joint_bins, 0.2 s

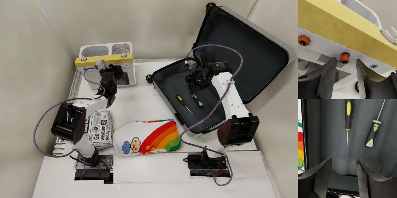R joints 7 91 94 -70 -13 -26, 327 -240 228, 36 27 -89, 59 -81 -1, 42. L joints -19 95 52 41 -25 -35, 488 194 233, 99 11 -3, 11 -82 57, 31. Camera -174 -17 949, 53 2 -85, 1 -100 -2

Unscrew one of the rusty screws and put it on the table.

128 128 128 128 128 128 123 128 128 128 128 128 129 82
